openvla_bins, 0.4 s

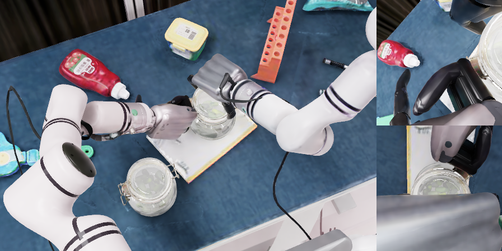R 56 -52 1044, -11 51 86, -70 -65 30, 88, tips -18 77 136, -29 150 144, -26 81 86, -41 79 74, -58 83 60. L -58 -40 1086, -27 -27 92, 87 33 35, 103, tips 6 68 145, 15 157 148, 22 81 90, 34 79 73, 52 87 62. Camera 1030, 0 -43 -90

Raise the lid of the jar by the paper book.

128 128 128 128 128 128 189 128 128 128 128 128 128 128 128 128 128 128 128 128 128 128 114 123 115 128 128 128 255 128 128 128 128 128 128 128 128 128 128 128 128 128 128 128
